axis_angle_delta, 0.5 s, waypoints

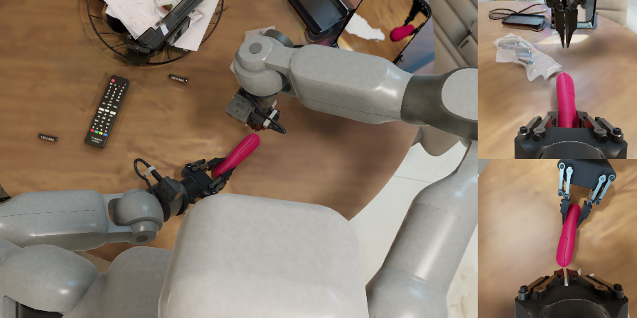R 404 -9 105, -6 -1 -100, 43 90 -3, 8. L 335 41 29, 60 -52 -60, -64 -77 3, 29. Camera 24 -21 1345, 24 3 -97, 12 -99 0

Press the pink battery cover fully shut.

right position: 0.0 0.0 0.0; rotation: -0.01 -0.71 0.70 0.1; gripper: 0.7
left position: 0.7 -0.3 0.4; rotation: 0.74 -0.57 -0.37 21.5; gripper: 0.0
